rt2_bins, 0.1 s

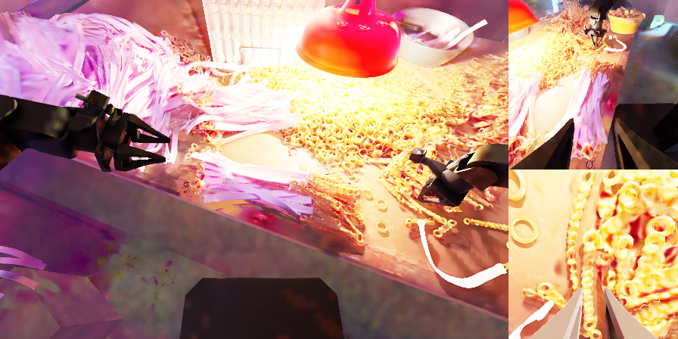R 451 -412 42, 6 5 -100, 67 -74 0, 22. L 471 202 226, 0 -94 -34, -100 0 -1, 41. Base. Camera 219 27 578, 50 0 -86, -1 -100 0

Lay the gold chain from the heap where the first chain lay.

0 128 129 128 129 128 129 198 128 128 128 128 128 128 149 128 128 128
